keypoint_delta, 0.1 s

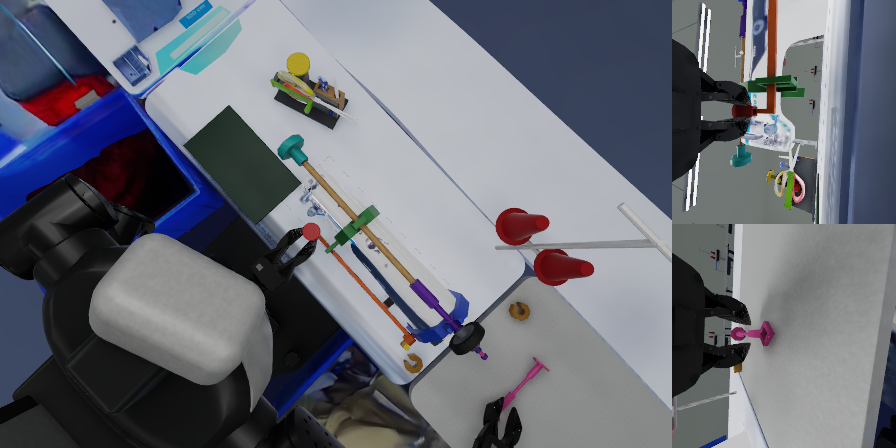R 438 1075 -393, 51 64 57, -74 0 67, 35. L -62 965 44, 71 -23 66, -67 3 74, 20. Camera 1104, 0 100 7, 100 0 0

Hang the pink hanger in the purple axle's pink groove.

R509507509504500497497500503 L501504500513500485487501514
